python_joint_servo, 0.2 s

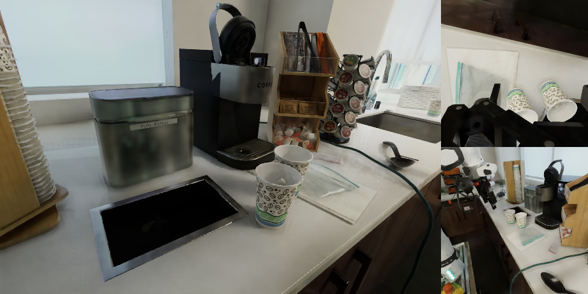R joints 4 -60 -9 -158 4 111 -16, 302 6 267, 18 19 -97, -23 96 14, 88. Camera 257 490 321, 73 -54 -41, -57 -82 5
arm.servo_j([0.063, -1.046, -0.156, -2.765, 0.063, 1.929, -0.284])
arm.gripper.move(0.088)

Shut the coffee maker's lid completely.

arm.servo_j([0.069, -1.023, -0.150, -2.749, 0.069, 1.962, -0.278])
arm.gripper.move(0.048)
